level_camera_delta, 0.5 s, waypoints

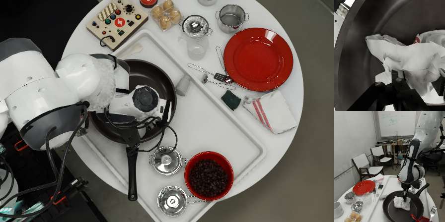R -92 1351 400, -11 98 15, -63 -18 76, 33. Camera 1409, 0 96 30, 100 0 0

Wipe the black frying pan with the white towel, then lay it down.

R503399498500505501467
